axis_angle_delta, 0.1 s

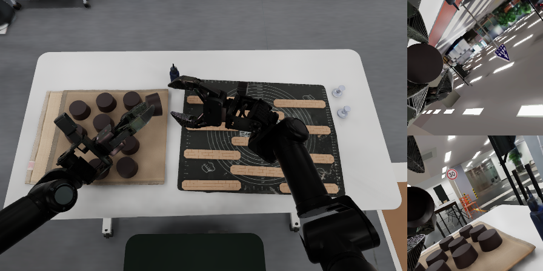R 532 79 183, 30 94 -18, -48 -2 -87, 84. L 510 116 190, 63 -75 19, -60 -32 74, 58. Camera 152 -1 854, 38 -3 -93, -2 -100 2

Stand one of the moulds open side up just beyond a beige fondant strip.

right position: -0.1 0.3 -0.2; rotation: -0.96 0.26 0.07 0.1; gripper: 8.3
left position: 0.1 -0.3 0.0; rotation: 0.11 -0.92 0.37 0.1; gripper: 4.8
